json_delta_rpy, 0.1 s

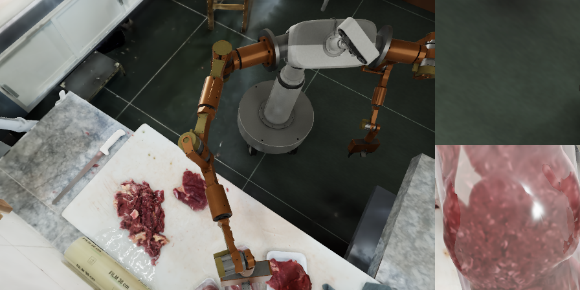R 1027 -375 93, 26 1 -97, 7 -100 1, 84. L 375 463 -520, 23 -1 -97, 0 -100 1, 84. Base. Head -47 40. Camera 947 -460 1141, -38 2 -93, 4 100 0

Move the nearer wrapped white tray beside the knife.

{"right": {"position": {"x": 0.8, "y": 0.4, "z": -2.1}, "rotation": {"roll": 0.1, "pitch": -0.3, "yaw": 0.1}}}
